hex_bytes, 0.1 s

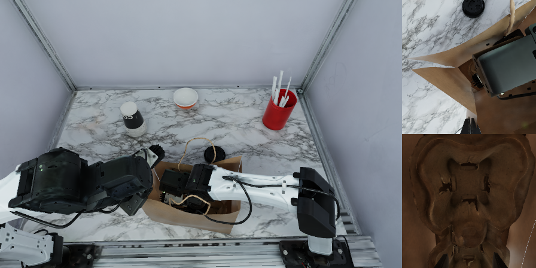R -13 744 218, -6 100 7, 14 -6 99, 40. L -135 528 204, 26 87 41, 77 6 -63, 2. Camera 827, 1 83 56, 100 -1 0

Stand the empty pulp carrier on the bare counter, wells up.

7E98118467F67EF806929800800800800800800FFF
